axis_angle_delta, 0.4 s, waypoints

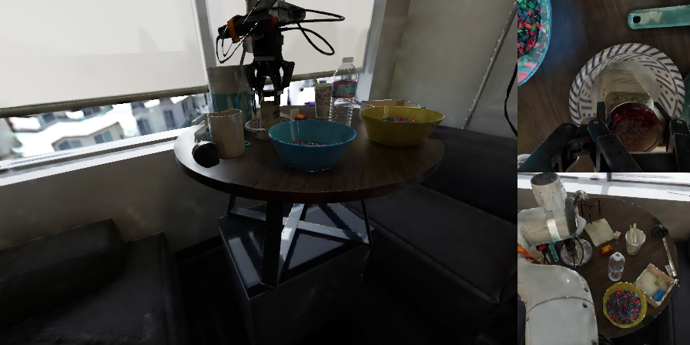R 671 143 104, -1 0 -100, 95 31 -1, 44. Camera 203 501 202, 73 -49 -47, -58 -82 -6

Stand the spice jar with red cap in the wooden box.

position: 0.3 -2.4 8.9; rotation: -0.01 -0.09 1.00 4.1; gripper: 0.4
